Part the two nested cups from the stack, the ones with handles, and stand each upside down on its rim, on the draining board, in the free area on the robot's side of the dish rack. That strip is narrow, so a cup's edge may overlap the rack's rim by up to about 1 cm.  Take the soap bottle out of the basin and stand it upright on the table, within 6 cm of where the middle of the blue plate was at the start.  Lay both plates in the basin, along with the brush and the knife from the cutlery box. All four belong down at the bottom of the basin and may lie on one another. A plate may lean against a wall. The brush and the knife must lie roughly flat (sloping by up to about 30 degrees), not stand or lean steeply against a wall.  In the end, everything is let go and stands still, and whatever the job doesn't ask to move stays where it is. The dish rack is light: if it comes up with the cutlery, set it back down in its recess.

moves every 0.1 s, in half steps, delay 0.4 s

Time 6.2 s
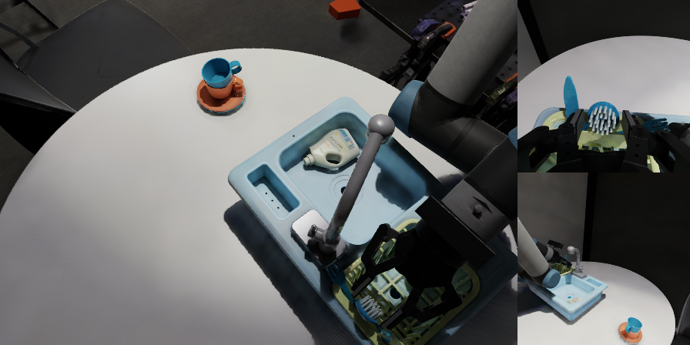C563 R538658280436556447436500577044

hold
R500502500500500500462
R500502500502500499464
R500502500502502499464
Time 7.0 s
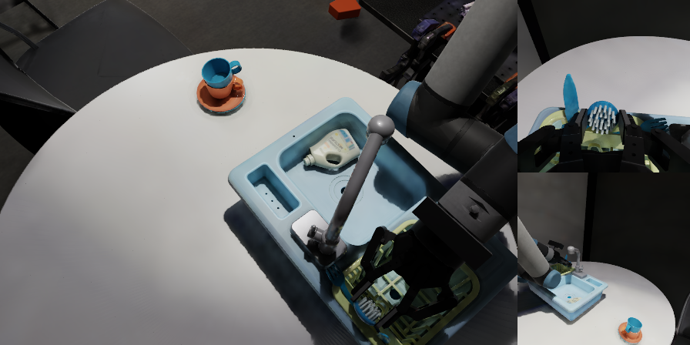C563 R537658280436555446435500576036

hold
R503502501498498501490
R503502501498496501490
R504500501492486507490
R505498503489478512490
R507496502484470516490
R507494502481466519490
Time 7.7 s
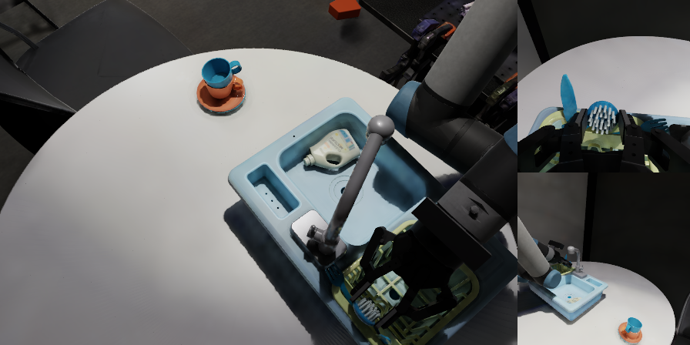C563 R537658280437555446435500576036

R507488502483468518490
R505482503485472518490
R505462503489480512490
R503446501494488506490
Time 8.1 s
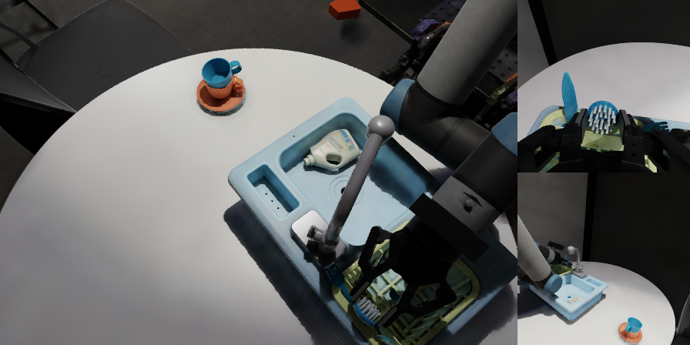C563 R537658280439551439430500571036

R501422504499496503490
R499402504502504499490
R497406505503506497490
R499418504503506497490
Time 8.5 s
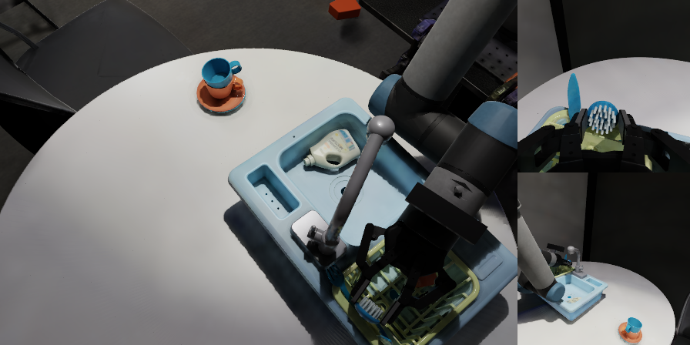C563 R538656280444542428421500561036

R501440504
R504460501
R504474501
R506482500
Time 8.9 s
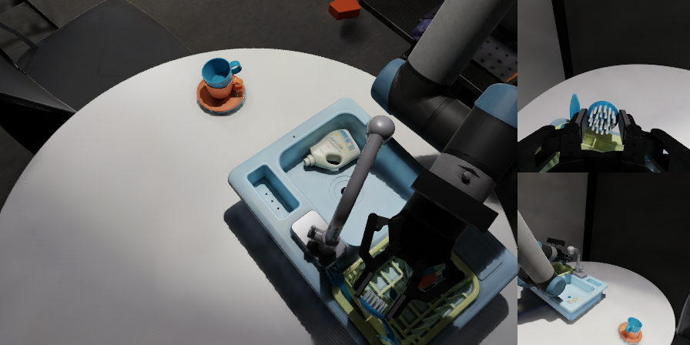C563 R537648280444543429421499562036

R506486498
R506488498
R506490498
R504494499
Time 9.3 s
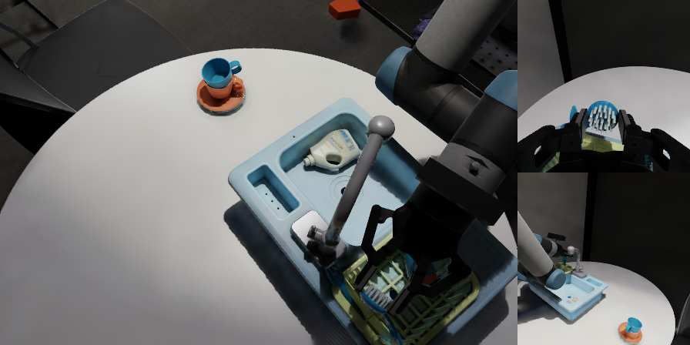C563 R537643281443544430422500563036

R502496499
hold
hold
hold
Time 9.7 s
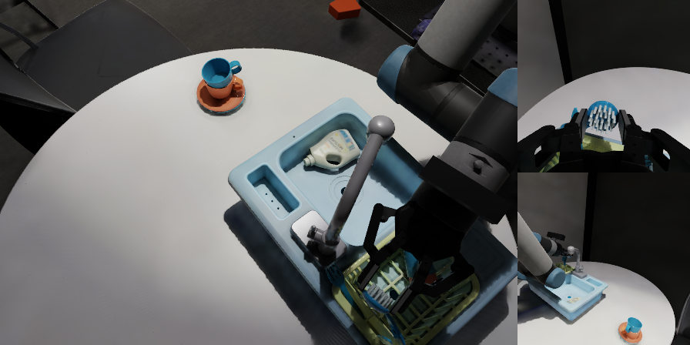C563 R537642281443544430422500563036

hold
R501504510500506494490
R502504520500512487490
R507506553500532468490
R510504581499550452490
R514508613498566435490
R518510639499576425490
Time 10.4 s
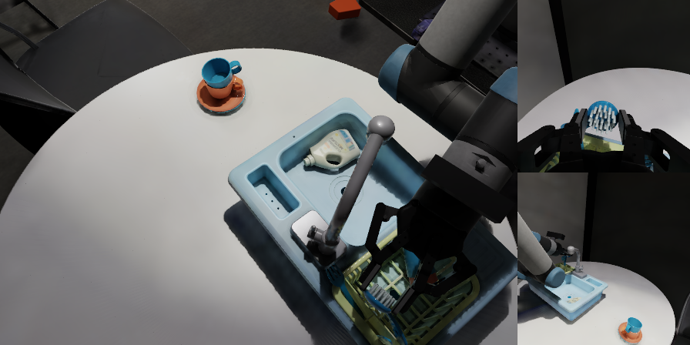C563 R538641281443544430423500563036

R519518662499570427490
R517524682499562431490
R513534696498548442490
R510542705498536450490
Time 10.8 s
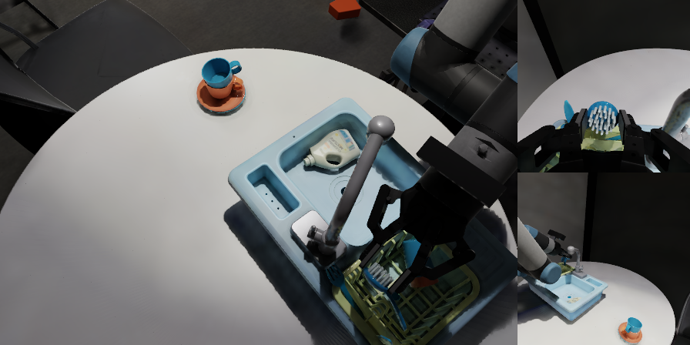C563 R538642289441554441436513576036

R506562698500530454490
R504578686502526453490
R502598649505524452490
R501610613509522451490
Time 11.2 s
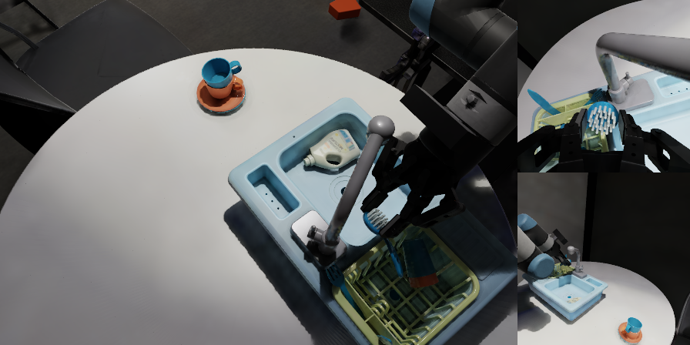C563 R540644309445571455464528589036

R506606570514520453490
R510600539519516456490
R516588516522514459490
R517578501524510463490
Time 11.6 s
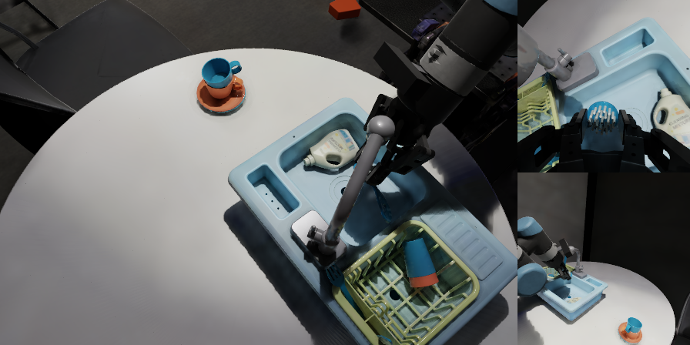C563 R541653331455581462480533592036

R515560495522508470490
R513546494518506477490
R508530493512504486490
R505520496508502491490
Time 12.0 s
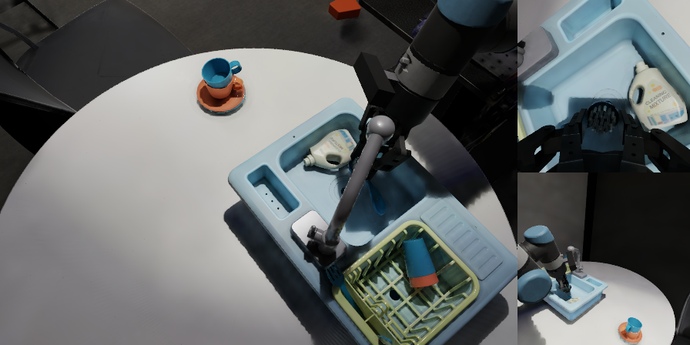C563 R543666338470591472494528596036

R501512497504500494514
R501508497501500497508
R499508498501500497508
R500508500502500499508
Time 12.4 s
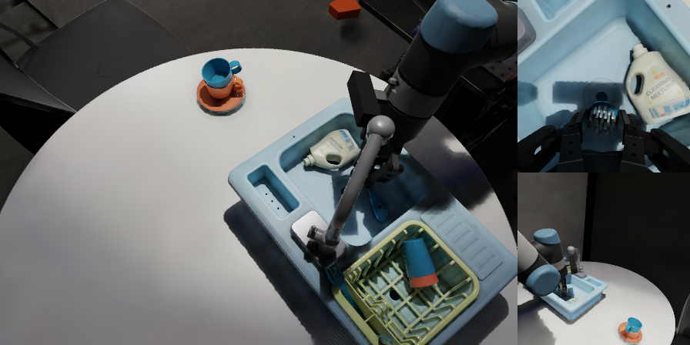C563 R544670337478595478498522598036

R500508500502500499508
R499506498
R499504498
hold
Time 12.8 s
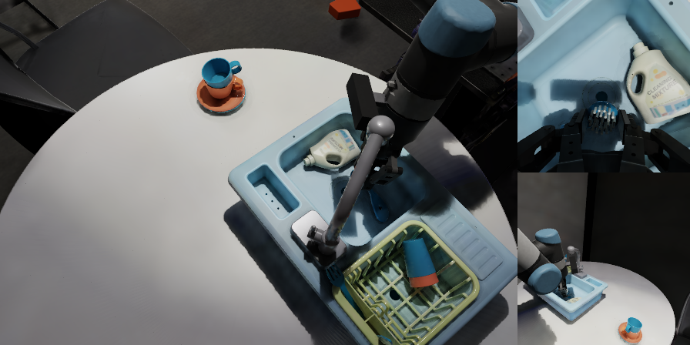C563 R544671337479595479498521598041

hold
hold
hold
hold
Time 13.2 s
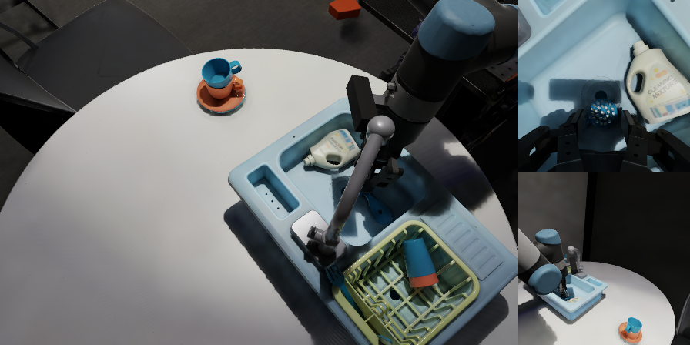C563 R544672337479596480498520598044

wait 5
R500496500496498508500
R501492497495494516500
R504476486490484541500
R506460475487474563500
R509434444489458583500
R513412416491446595500
R519404384495442594482
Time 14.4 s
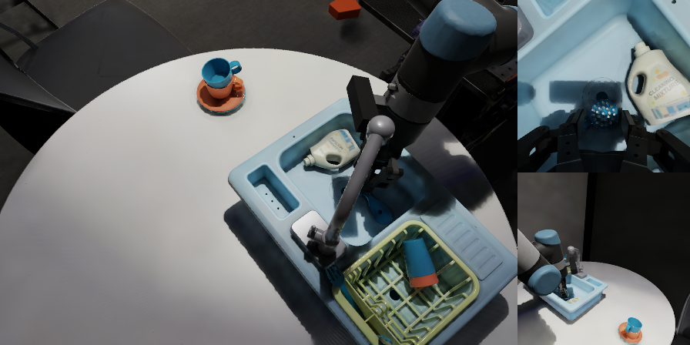C563 R544671336476595479497521598044

R522404360499440589482
R526420336498446572482
R529434318498452559490
R530450309498458545488
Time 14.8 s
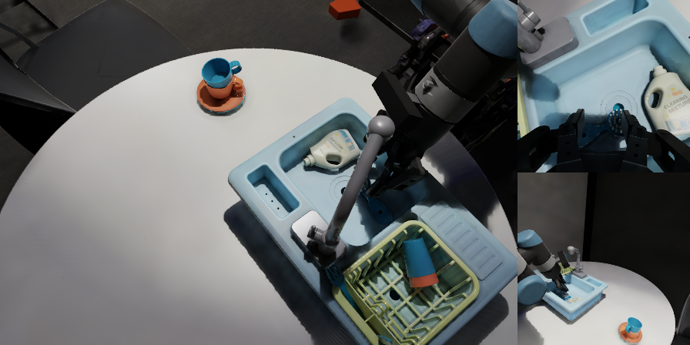C563 R544664330453582469475522595044

R530460307497462537500
R530468316496466533500
R528472322497470528500
R523478358497476522500
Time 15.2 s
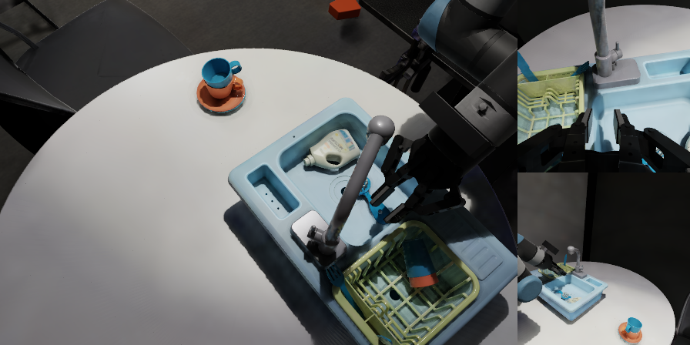C563 R547654312438564455449510586026

R518484389497480518500
R512492427499488511500
R507496456500492506500
R505500475
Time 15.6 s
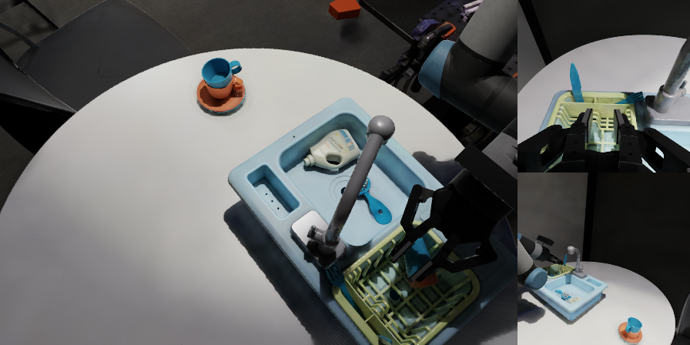C563 R550649290436554445436503577026

R503502489
R503504495
R501504497
R502504499
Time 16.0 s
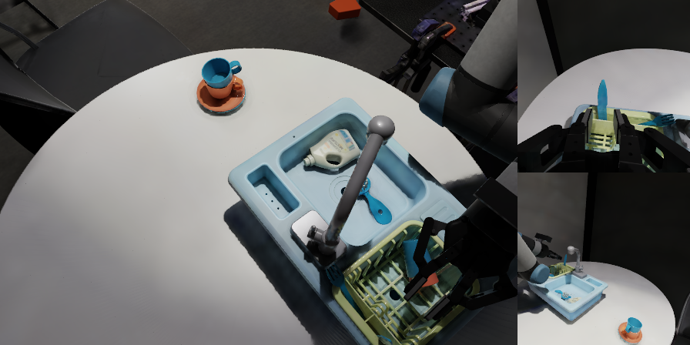C563 R552648279437550441432500573026

hold
hold
hold
hold
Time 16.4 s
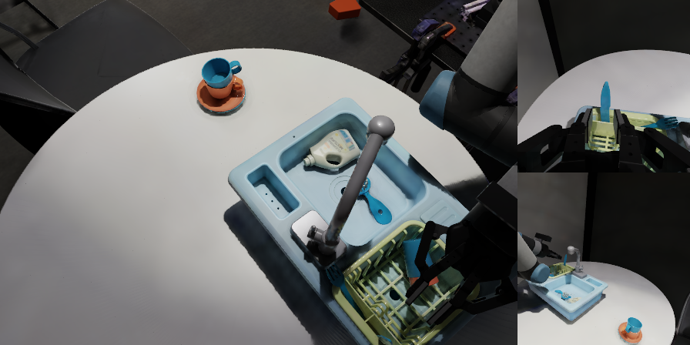C563 R552648278437550440431500572026

hold
R492506496
R486510490
R467526477
R450538464497502499500
R443542460
R440544457
R451536466
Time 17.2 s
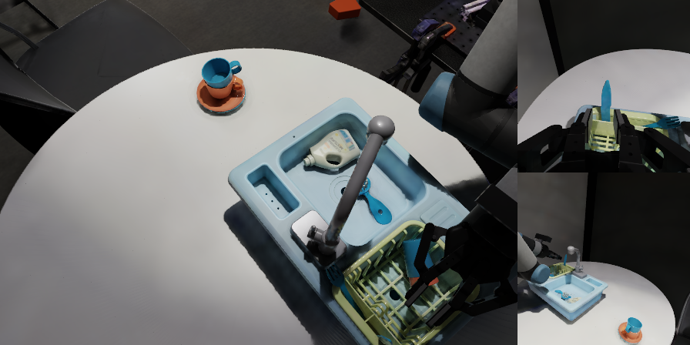C563 R552649278437550440431500572026

R462528473
R474518483
R482510491
R488506495500500500475
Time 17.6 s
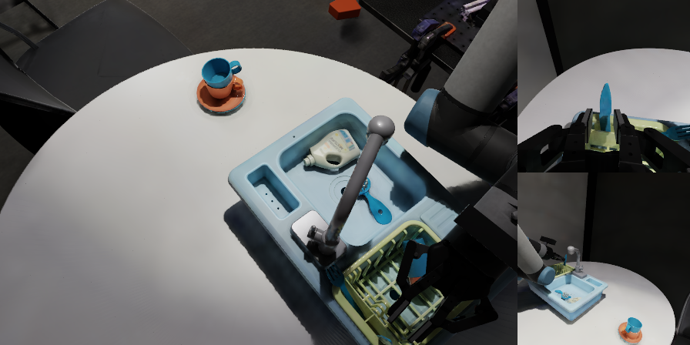C563 R546653273437550440431500572026

R491502499500500500475
R494500500500500500475
hold
R499500503500500500481
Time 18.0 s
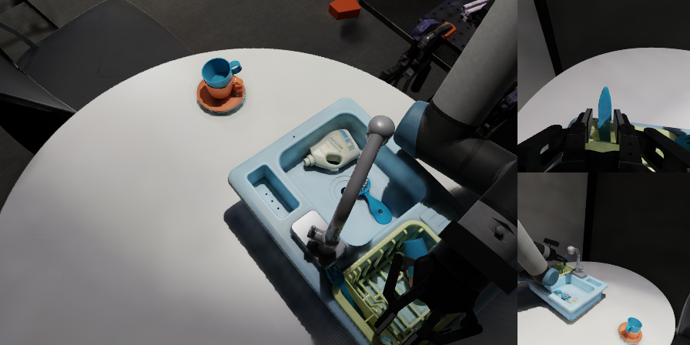C563 R543656270437550440431501573026

R501500502500500500484
R501500502500500500485
R503500501500500500485
hold
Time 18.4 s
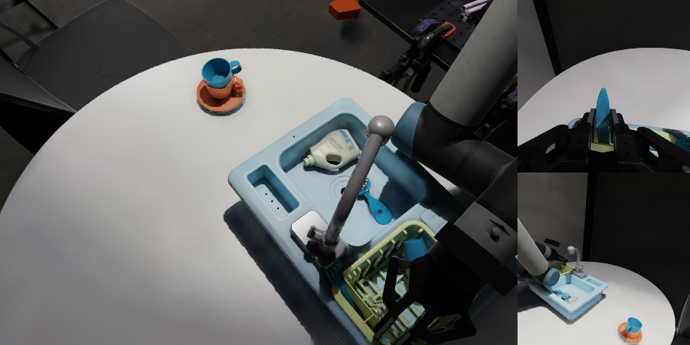C563 R542656270437550440431501573016

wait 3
R500492500
R499486498
R496464495
R494444494
R491420490
R487400487
R487404487
R487412487
R491436490
